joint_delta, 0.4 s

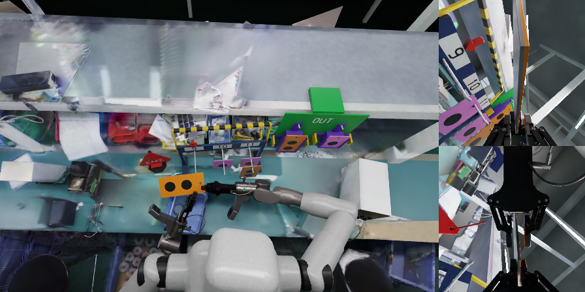R joints 62 43 -100 -106 -70 2 -34, 298 112 259, 1 99 14, -60 -11 80, 4. L joints 47 34 16 -119 -88 -21 -53, 276 145 249, 75 -42 51, -60 -10 79, 19. Camera 77 54 1222, 39 -1 -92, 2 -100 2

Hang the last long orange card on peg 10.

R569563502466465414471496 L596590387533422533467501
